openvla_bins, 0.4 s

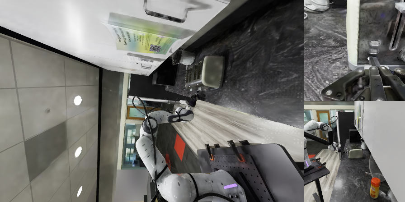R 471 -95 909, 45 -89 3, 13 4 -99, 0. Camera 631, -98 -10 -15

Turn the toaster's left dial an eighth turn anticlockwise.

124 146 98 127 128 127 145
